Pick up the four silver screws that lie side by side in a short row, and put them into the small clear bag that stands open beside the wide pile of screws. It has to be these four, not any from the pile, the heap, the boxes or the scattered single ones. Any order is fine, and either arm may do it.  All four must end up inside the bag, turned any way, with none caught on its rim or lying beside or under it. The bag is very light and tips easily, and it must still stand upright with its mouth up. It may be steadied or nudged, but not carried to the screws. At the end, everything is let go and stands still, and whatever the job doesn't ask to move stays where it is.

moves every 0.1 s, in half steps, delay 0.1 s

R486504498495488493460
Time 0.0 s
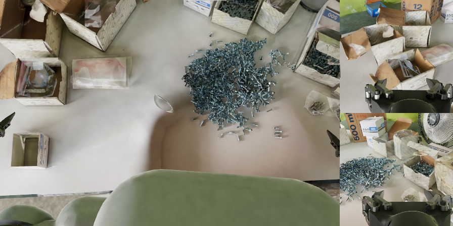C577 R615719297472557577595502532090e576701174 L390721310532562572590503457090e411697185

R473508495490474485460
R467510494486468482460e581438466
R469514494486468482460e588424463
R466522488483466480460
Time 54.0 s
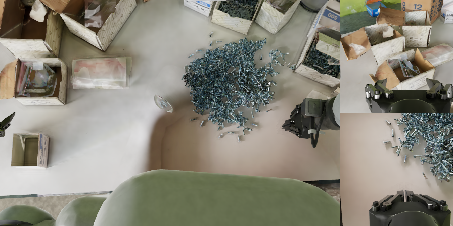C577 R587752298480598501510501599007e640633224 L390721310532562572590503457090e411697185

R554482514
R531488510
R525490509
R527490505
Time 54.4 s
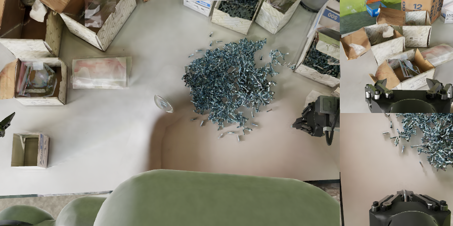C577 R594750299480598501511501599007e640634221 L390721310532562572590503457090e411697185

R529490509
R523492507
R519492506
R517494504
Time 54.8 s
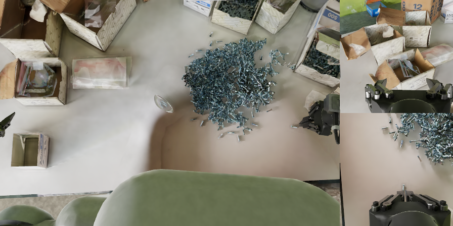C577 R598749300480598501511501599007e640634219 L390721310532562572590503457090e411697185

R513494505
R513494505
R513494507
R513494507
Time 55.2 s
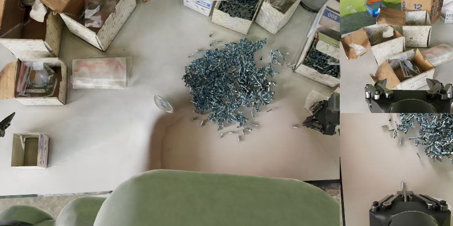C577 R601748300480598501511501599007e640635218 L390721310532562572590503457090e411697185

R509496505
R506496503
R504498502
R502498502
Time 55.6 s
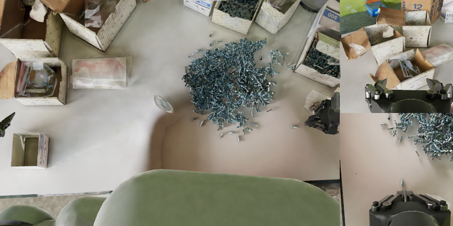C577 R602748300480598501511501599007e640635218 L390721310532562572590503457090e411697185

R502498502
R502498502
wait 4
R490516499500506500505
R482528498500510500505
R476532489498508500500
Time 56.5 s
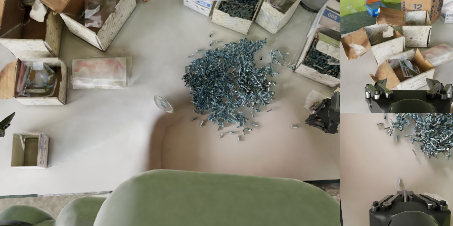C577 R602749301480598503514499599008e640635218 L390721310532562572590503457090e411697185

R481528490498506500500
R483524492498506500500
R487520493498506500500
R487514493
